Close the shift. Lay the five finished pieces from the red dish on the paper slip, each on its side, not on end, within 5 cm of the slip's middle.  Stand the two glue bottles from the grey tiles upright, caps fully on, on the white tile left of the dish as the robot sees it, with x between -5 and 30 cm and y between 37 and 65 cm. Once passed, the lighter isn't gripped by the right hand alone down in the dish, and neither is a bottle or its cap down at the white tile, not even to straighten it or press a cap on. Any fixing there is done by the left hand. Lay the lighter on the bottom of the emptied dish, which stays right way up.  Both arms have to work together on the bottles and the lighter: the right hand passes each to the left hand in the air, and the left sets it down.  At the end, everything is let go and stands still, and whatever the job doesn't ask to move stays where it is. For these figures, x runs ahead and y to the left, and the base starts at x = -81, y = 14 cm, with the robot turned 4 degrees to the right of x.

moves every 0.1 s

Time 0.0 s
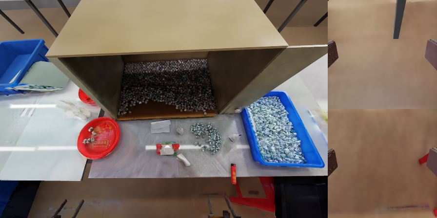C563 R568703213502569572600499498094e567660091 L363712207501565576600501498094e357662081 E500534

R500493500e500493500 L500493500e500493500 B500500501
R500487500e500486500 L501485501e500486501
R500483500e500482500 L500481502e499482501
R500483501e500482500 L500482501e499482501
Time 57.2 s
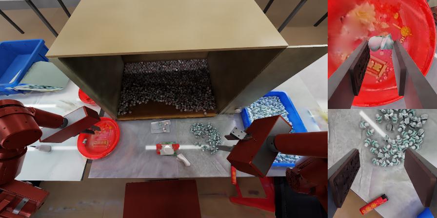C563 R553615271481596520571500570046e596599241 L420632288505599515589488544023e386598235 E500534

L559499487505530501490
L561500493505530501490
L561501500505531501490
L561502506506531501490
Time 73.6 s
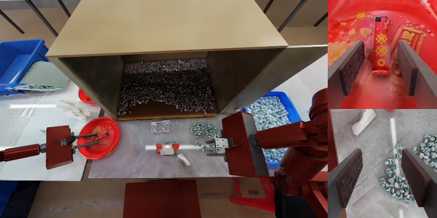C563 R539619266466594503510500600040e589603240 L413645283574558534541500409034e343613193 E500534

hold
hold
hold
L498489499
L496478498
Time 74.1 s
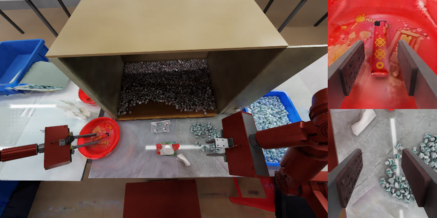C563 R539619266466594503510500600040e590603240 L413642283574558533541499409034e342612193 E500534

L494469499
L493465498
L494469498
L495474498
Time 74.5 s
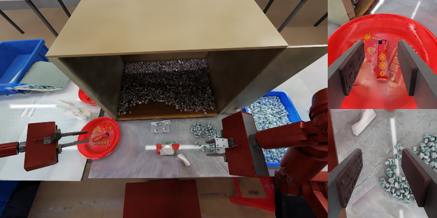C563 R539619266466594503510500600040e590603240 L410629282574558533541499409034e338607195 E500534

L497486499
L499497500
hold
hold
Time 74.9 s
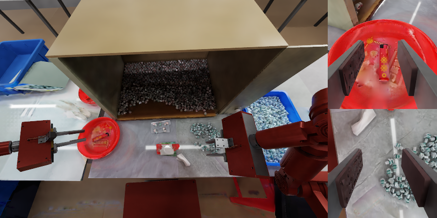C563 R539619266466594503510500600040e590603240 L410626282574558534541500409034e337605195 E500534

hold
hold
hold
hold
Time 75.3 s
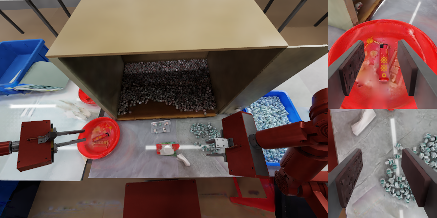C563 R539619266466594503510500600040e590603240 L410626282574558534541500409034e337605195 E500534

hold
hold
hold
hold
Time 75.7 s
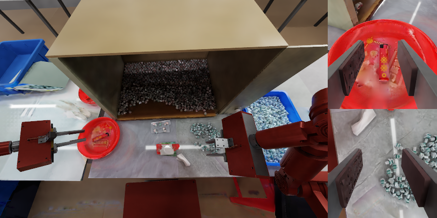C563 R539619266466594503510500600040e590603240 L410626282574558534541500409034e337605195 E500534

hold
hold
